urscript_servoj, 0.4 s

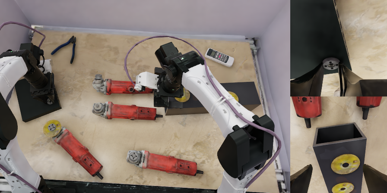R joints 31 114 102 -67 -3 -62, 368 -131 130, 11 16 -98, 99 0 11, 85. L joints 10 122 92 -59 0 -2, 368 366 40, 1 1 -100, 20 -98 -1, 27. Camera 42 -24 822, 41 -1 -91, 3 -100 2
servoj([0.5433, 1.9930, 1.7796, -1.1748, -0.0577, -1.0867]) # right
rq_move(25) # right
servoj([0.1741, 2.1286, 1.6143, -1.0243, 0.0012, -0.0401]) # left
rq_move(183) # left

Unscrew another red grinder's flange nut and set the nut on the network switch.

servoj([0.4712, 2.2083, 2.0325, -1.4248, 0.0221, -1.2422]) # right
rq_move(23) # right
servoj([0.1844, 2.1321, 1.6264, -1.0443, 0.0173, -0.0045]) # left
rq_move(255) # left
